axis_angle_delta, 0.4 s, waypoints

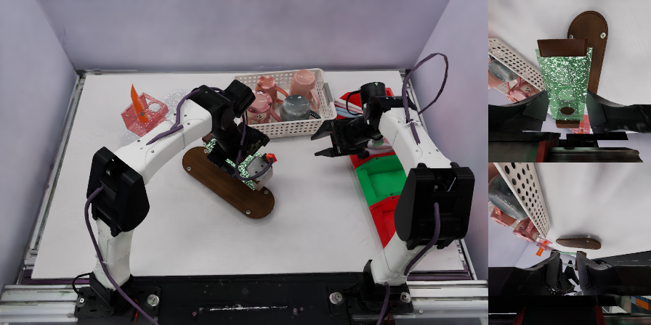R 358 -201 147, 25 40 -88, -92 -18 -35, 35. L 329 11 145, -3 -37 -93, -71 67 -24, 75. Camera -173 2 946, 52 -1 -86, -1 -100 0

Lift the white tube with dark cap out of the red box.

right position: 2.5 -6.1 -1.0; rotation: -0.51 -0.41 -0.75 18.9
left position: -0.9 2.9 -2.6; rotation: 0.25 0.93 0.26 13.1; gripper: 3.5
